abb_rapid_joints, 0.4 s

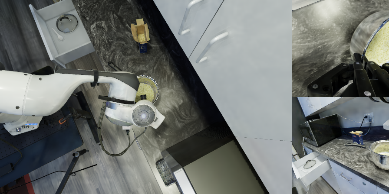R joints -23 34 -8 -90 20 122 -19, 628 -304 96, 10 19 -98, 37 90 22, 7. Camera 577 -409 897, 10 18 -98, 88 -48 0
MoveAbsJ [-23.4,33.7,-7.8,-89.8,20.0,121.9,-19.2], vmax, fine, tool0;
g_MoveTo 7.0;

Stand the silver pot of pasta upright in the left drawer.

MoveAbsJ [-15.4,12.5,-6.8,-119.8,19.0,133.8,-15.8], vmax, fine, tool0;
g_MoveTo 0.0;
